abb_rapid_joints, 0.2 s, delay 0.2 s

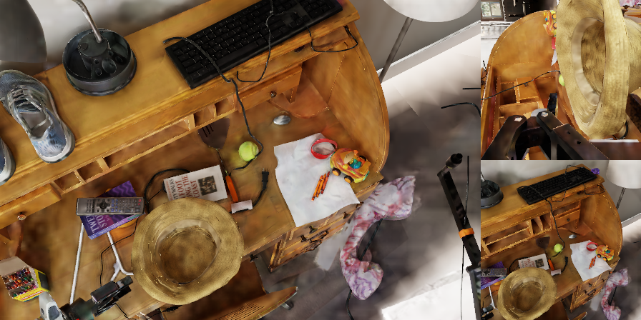R joints 16 45 12 -89 -63 79 56, 591 20 175, -7 -96 -28, 6 27 -96, 68. Camera 255 -60 1403, 30 -27 -91, -66 -75 0
MoveAbsJ [16.1,45.3,11.6,-89.5,-63.0,78.6,56.1], vmax, fine, tool0;
g_MoveTo 67.7;

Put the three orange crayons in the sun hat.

MoveAbsJ [8.6,33.7,11.7,-97.2,-57.5,83.5,56.4], vmax, fine, tool0;
g_MoveTo 65.9;
